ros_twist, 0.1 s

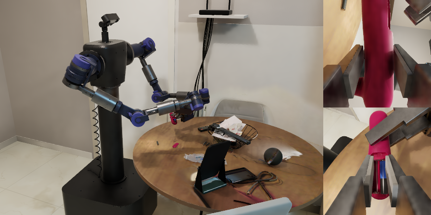R 396 78 159, -51 52 -69, 83 51 -23, 13. L 364 121 128, -55 -81 -17, 0 -20 98, 29. Camera 937 -1678 887, -32 88 -34, 94 34 0

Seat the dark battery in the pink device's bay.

right_twist: {linear: {x: 0.036, y: -0.162, z: -0.012}, angular: {x: 0.09, y: -0.18, z: 0.02}}
right_gripper: {position: 0.024}
left_twist: {linear: {x: -0.012, y: 0.021, z: -0.061}, angular: {x: 0.13, y: -0.12, z: -0.03}}
left_gripper: {position: 0.000}
